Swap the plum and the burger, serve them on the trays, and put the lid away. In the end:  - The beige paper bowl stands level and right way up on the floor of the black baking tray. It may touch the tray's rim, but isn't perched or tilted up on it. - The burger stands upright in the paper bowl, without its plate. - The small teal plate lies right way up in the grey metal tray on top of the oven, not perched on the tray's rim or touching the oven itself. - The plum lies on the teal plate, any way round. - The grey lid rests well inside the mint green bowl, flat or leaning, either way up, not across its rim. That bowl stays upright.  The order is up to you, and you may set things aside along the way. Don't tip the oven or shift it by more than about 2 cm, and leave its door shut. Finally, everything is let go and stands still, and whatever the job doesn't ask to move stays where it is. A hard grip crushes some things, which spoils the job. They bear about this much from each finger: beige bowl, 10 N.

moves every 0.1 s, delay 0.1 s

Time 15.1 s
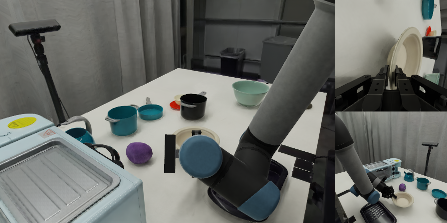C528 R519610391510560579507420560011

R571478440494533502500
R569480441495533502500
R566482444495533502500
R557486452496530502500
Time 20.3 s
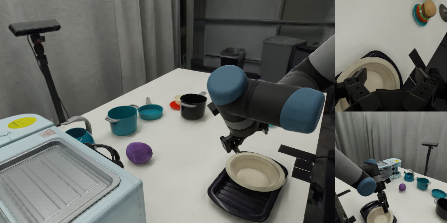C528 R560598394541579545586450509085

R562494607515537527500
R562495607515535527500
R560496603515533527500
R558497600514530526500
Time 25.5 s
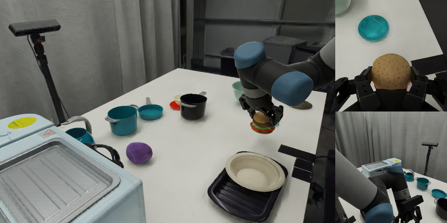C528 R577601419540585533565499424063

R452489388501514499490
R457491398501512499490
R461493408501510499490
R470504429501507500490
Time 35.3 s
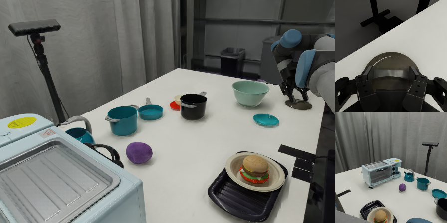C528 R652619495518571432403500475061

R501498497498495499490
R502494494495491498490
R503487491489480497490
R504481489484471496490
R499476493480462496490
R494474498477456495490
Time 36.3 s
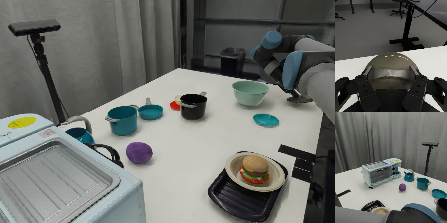C528 R649610493556551435427493432061

R438433515498473495490
R431430515506480496490
R421444513518489500490
R414459511527497504490
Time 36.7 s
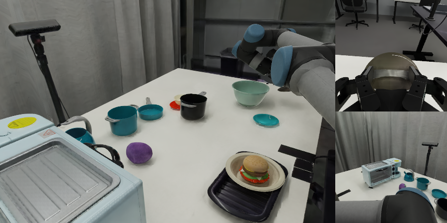C528 R634595497573546449446493416061

R407477510530498515490
R402489509530497526490
R408501508523490533490
R416508506517484536490
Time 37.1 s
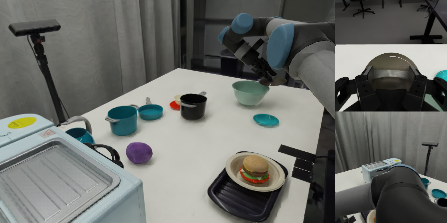C528 R615591500568562461447505415061

R436520504511481533490
R452530503506480528490
R470538501504484519490
R482544500502489512490
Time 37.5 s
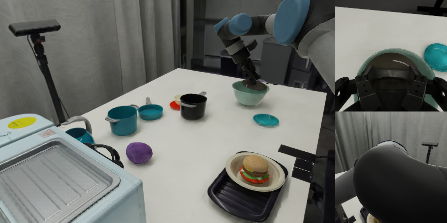C528 R598597501552582477458501409061

R490539499501493507490
R494532499501496504490
R497521499501498502514
R498513498500499501509
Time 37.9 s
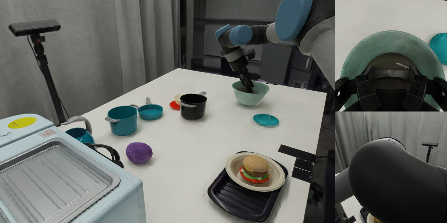C528 R595606502547586482465499406061

R499507498500500500509
R499504498500500500509
R499502498
R499501498
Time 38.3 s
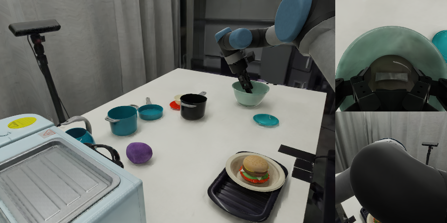C528 R595608502547586482465500406070

R499501498
hold
hold
R499498500
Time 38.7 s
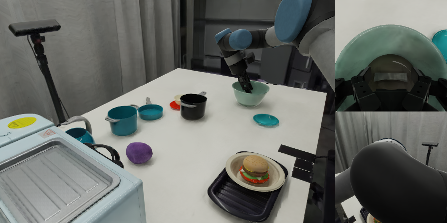C528 R595609501547586482465499406070

R500497501
R500496501
R500496501
R500497501
R500498501
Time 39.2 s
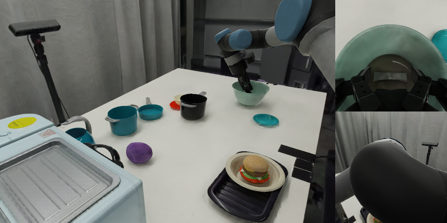C528 R595609501547586482465499406070

hold
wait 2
R498490501
R496480502
R493467501500500501460
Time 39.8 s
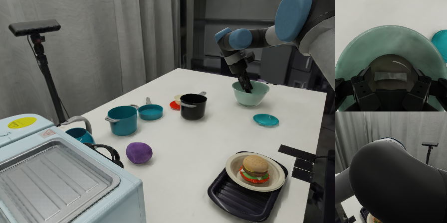C528 R595608501547586482465500406070

R491457499500500501460
R492459483502501506460
R494464467504501510490
R497472442509500516471
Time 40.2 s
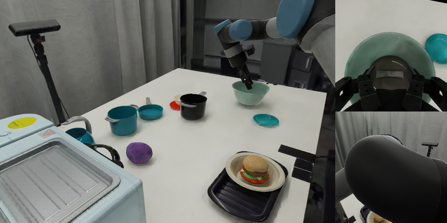C528 R593599501545587482465499406048

R499479421514499520486
R500498405518500523500
R501514395520502525500
R501531395521500522500
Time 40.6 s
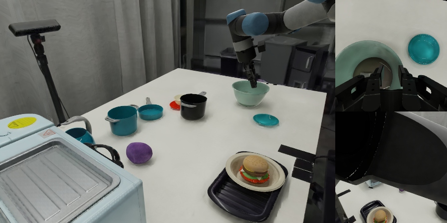C528 R592594485532595492464504407026

R502542397520498518500
R503541408517496515500
R504537418514495512500
R505527435510496510500
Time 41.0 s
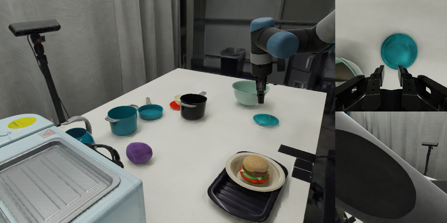C528 R592602461515598508464513408026

R505519450507496509500
R504512467504498506500
R503507479502498504500
R502505488
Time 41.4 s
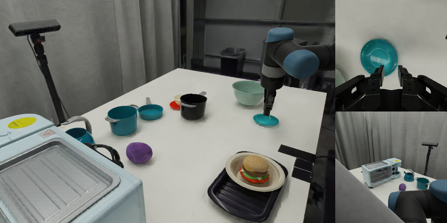C528 R593607448507598516466517408026

R501503493
R501503496
R501502498
R501502498
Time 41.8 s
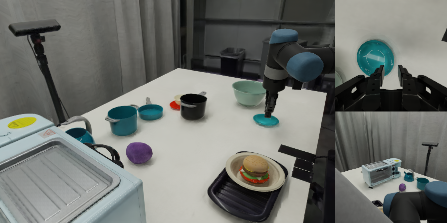C528 R593608446506598516466517408026

hold
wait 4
R501506503
R501513505
R502523507
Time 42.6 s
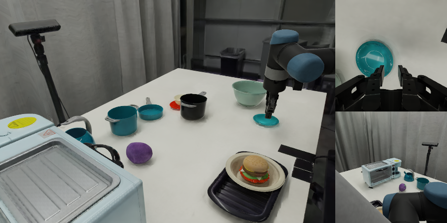C528 R593608446506598516466517407026

R503532509
R503533509
R502532508
R502526506
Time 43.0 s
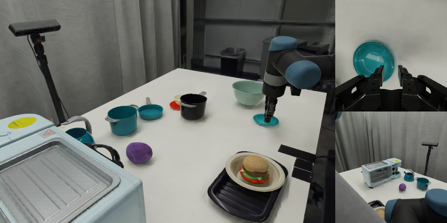C528 R594614447506598516466517408026

R501521505
R501514503
R500509503
R500506502
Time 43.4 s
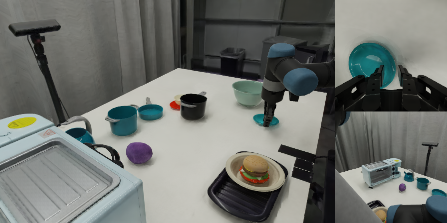C528 R594619448506598516466517408026

R500504502
R500503501
R500502501
hold
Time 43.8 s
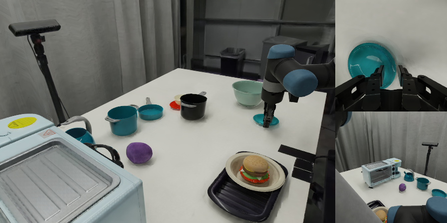C528 R594620449506598516466517408026

hold
hold
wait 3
R500500500500501500480
R500500500500501500480
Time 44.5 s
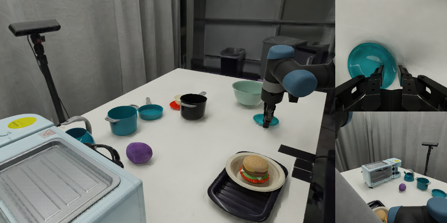C528 R594620449506599516466517407026

R500500500500501500480
hold
R500500499500500500488
R500500499500500500488
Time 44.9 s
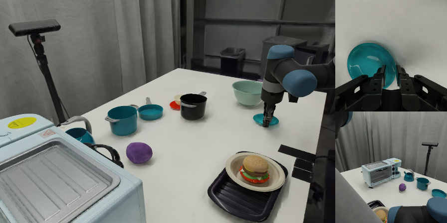C528 R594620449506598516465517408018

R500500499500500500488
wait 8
R500492500
R500484500
R491474493500498500490
R483467487500496500490
R464462472500492500490
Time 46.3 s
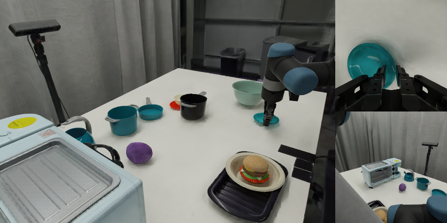C528 R593617448506599516466517407018

R448461458500489500490
R434462444500486500490
R425463435501483500490
R420463428501482500490
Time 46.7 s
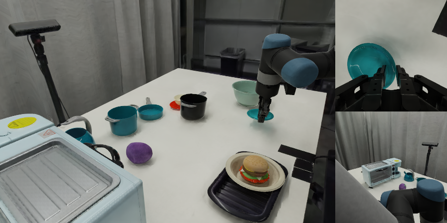C528 R580608438504599516475517405018

R417463425501481500490
R416462424501480500490
R415462424500479500490
R414461424500479500490
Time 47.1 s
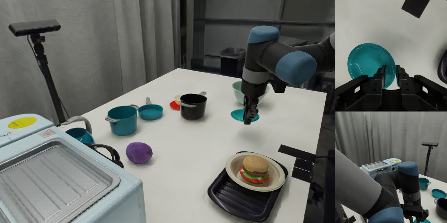C528 R563601422502598517489517402018

R414460424500478500490
R413459425501478500490
R413459425501478500490
R413460425501478501490
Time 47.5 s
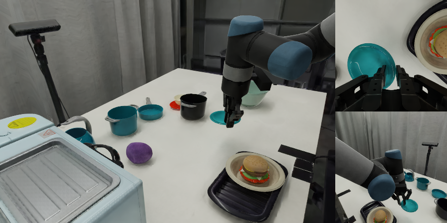C528 R539591402499599517509517402018

R413460424501478501490
R414461423501479501490
R415461422501479501490
R416461420501481501490
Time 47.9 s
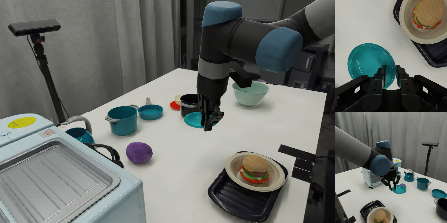C528 R521583386496598517524517405018

R417462419501482501490
R416463419500482501490
R416464419500483501490
R415465420500481501490
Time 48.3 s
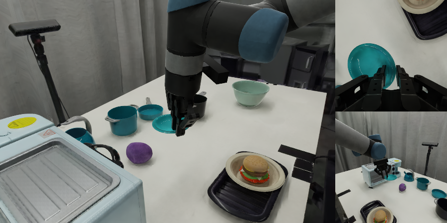C528 R501574368492598517539518410018

R414466420500480500490
R413469420500478500490
R413472420500476500490
R417478422501476500490
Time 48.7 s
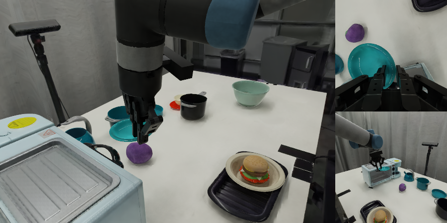C528 R480566349489598515553518417017

R422484425501475500490
R433494434501478500490
R444503443501480500490
R461515459501486500490
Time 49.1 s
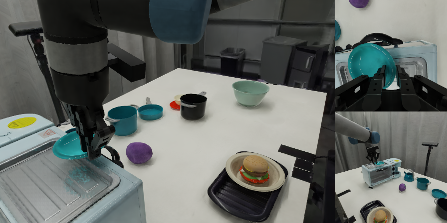C528 R461562332487598514568519429017

R474524472500491500490
R485525484500495500490
R491524491
R495517495
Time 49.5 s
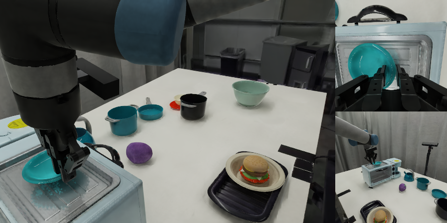C528 R454566324486598513574519436017

R497512497
R499507498500499500514
R499504499500499500510
R499503499500499500510
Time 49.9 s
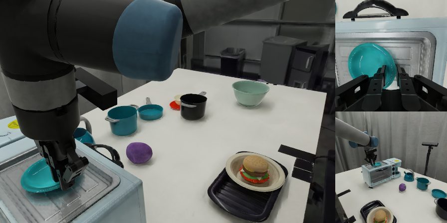C528 R453570323485598513575519436017

R500501499500500500510
hold
hold
hold
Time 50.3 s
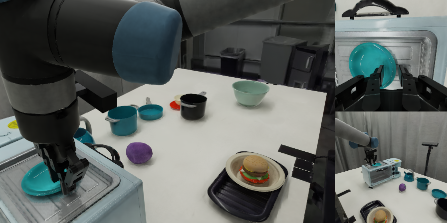C528 R453570323485598513575519437027

hold
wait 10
R501491500500500501540
R502483499500500501540
R504478506499502501540
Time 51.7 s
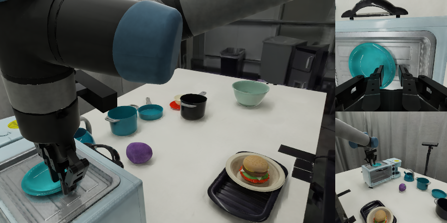C528 R453569323485598513575519436027

R505475513497504501540
R507482533494511502540
R509490552491517503528
R510499574488527503518
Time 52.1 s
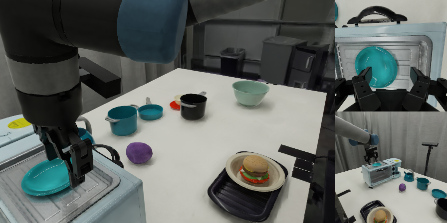C528 R455564327485598511571518432067

R512507590486534502518
R514516600486539500506
R517523605487543498500
R520534605490543495500
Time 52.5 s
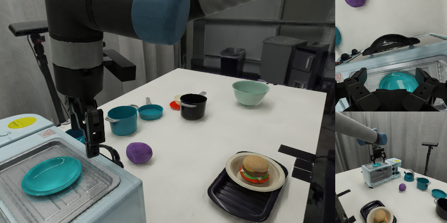C528 R458566349485599504549511413085

R522543604493542493500
R524550602495540492500
R524555601495539491500
R525553596496537492500
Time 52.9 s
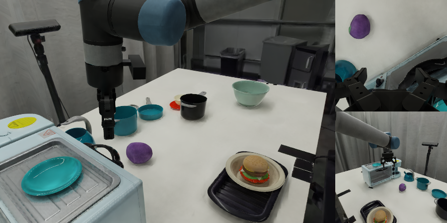C528 R463575374492600502517504401085

R525551591496535492500
R521549575497529494500
R518548560497524495500
R513543540498516496500
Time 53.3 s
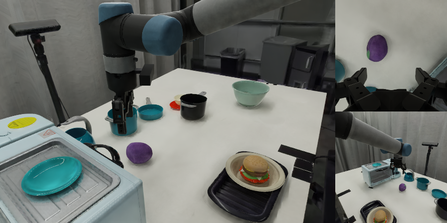C528 R468585392497600501492501400085

R508537526498510498500
R505527515499506499500
R502519508499503499500
R501513504
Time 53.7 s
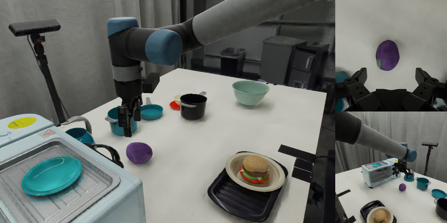C528 R471593399499600500481500402085

R501510502
R500508501
R500506501
R500505501
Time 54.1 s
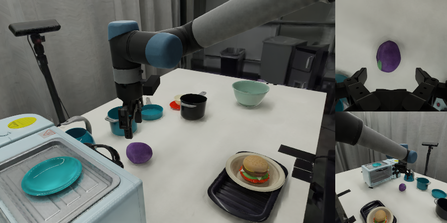C528 R471595400500600500481500402085

R500503501
hold
hold
hold
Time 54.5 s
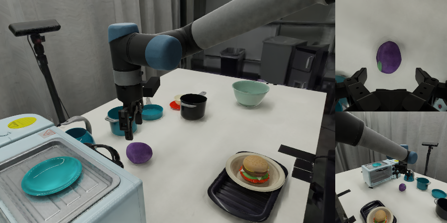C528 R471596400500600499480499402085

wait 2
R501506501
R502513502
R503529504
R505543505
R505550504
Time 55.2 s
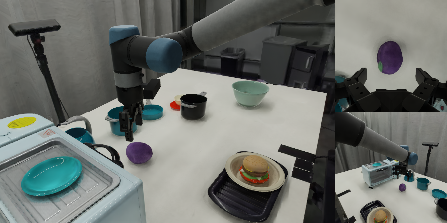C528 R471600401500600500480500402085

R504552502
R503544501
R503536499
R502525499500500500460
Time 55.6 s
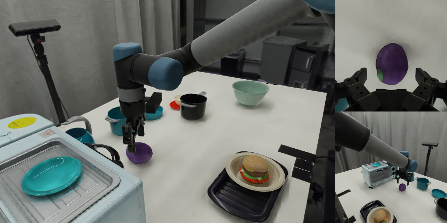C528 R472610402500600500480500402085

R502516499500500500460
R502510499500500500460
R502506499
R502504499500500500460
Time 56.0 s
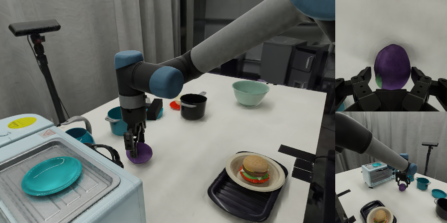C528 R472614402500600500480500402063

R502503498500500500475
R502502499500500499478
R501502499500500499478
R501501499500500499478
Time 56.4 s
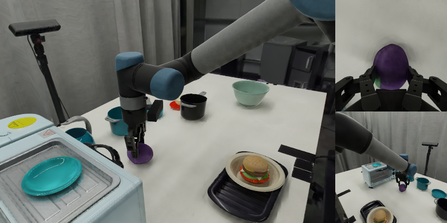C528 R472615402499600500480500402052

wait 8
R500491499
R500482499
R497466493500498499490
R493449486501496499490
R485433470505494498490
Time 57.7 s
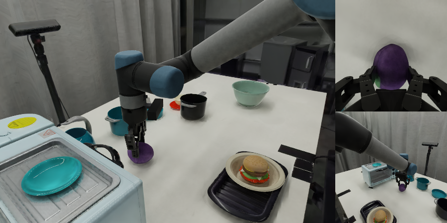C528 R473612401501600499481499402052

R479421456509493496490
R477412444517496495490
R476406437523500494490
R477404431528505496490
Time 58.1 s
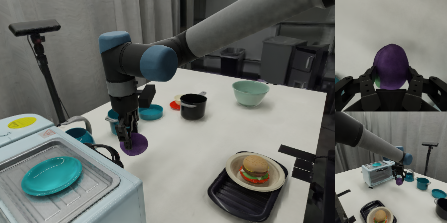C528 R468595390505600508485508401052

R477403428530508498490
R476408421522506502490
R475413415513502505490
R472423407494493507490
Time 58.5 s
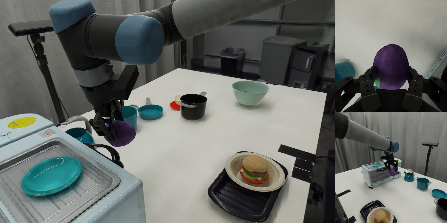C528 R462575373508596528481529406052

R469432401479486507490
R464443401474481505490
R461452403473479504490
R462467413479481502490
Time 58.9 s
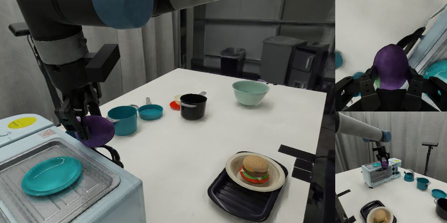C528 R456562353502599517489517402052

R465482423484484501490
R474501443490489500490
R482516460494492500490
R489522475497495500490
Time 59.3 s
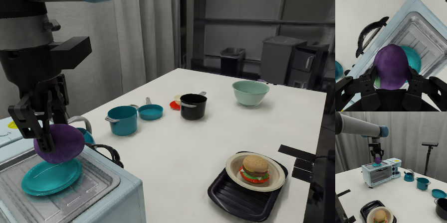C528 R447558333500600501503501400052

R494523486499497500490
R497517492500498500528
R498510495500499500528
R499505497500500500528
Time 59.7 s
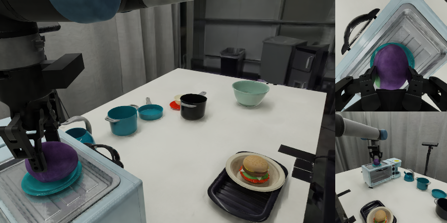C528 R445563330500600500505500400052

R499501498500500500528
R500499498500500500521
R500499498500500500505
R500498498
